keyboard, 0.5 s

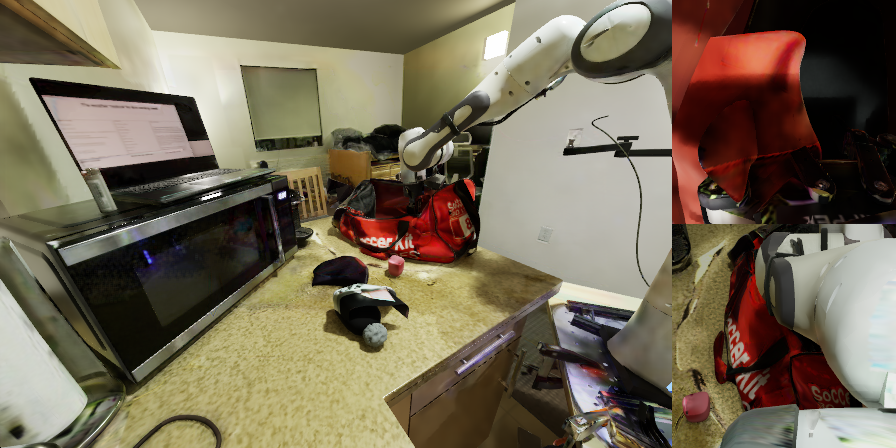R 294 349 821, 10 99 -7, -52 -1 -85, 44. Camera 408, -2 37 93, 100 7 0

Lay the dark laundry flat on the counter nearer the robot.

> a32 f1 w30 q6 x1
